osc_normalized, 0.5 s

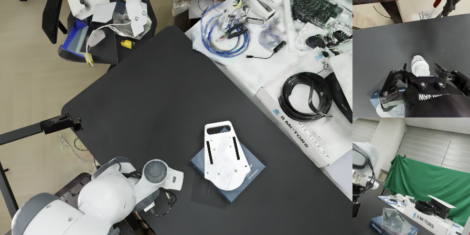R 368 84 66, -2 1 -100, 11 99 0, 88. Camera 352 -33 1354, 18 21 -96, 76 -65 0

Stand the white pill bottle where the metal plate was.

[0.004, 0.003, -0.002, -0.008, -0.006, 0.010, 0.20]
